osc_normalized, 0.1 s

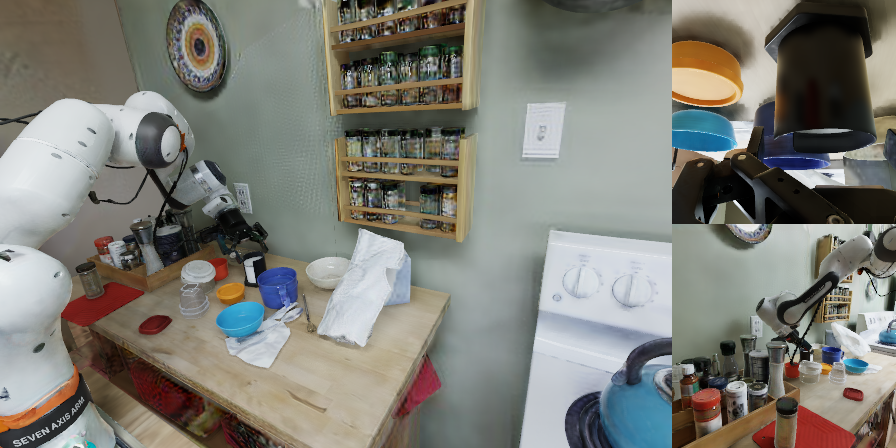R 577 136 82, -17 -72 -67, 97 -24 0, 87. Camera -76 -623 532, 77 53 -35, 54 -84 -8

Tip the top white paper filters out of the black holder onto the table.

[0.000, 0.000, 0.000, 0.000, 0.000, 0.000, -0.99]
